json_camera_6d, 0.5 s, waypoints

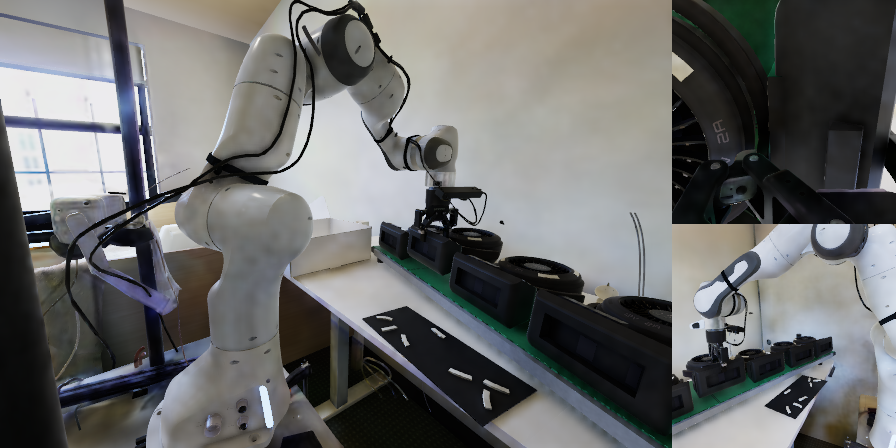R 320 50 880, -1 98 22, -96 5 -26, 78. Camera 381, 1 -98 -20
{"arm": {"position": [0.320, 0.050, 0.880], "rotation": [0.263, 0.210, -0.942, -0.965, 0.048, -0.258], "gripper": 0.078}}

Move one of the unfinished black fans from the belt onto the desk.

{"arm": {"position": [0.263, -0.072, 0.837], "rotation": [0.262, 0.195, -0.945, -0.965, 0.041, -0.259], "gripper": 0.064}}
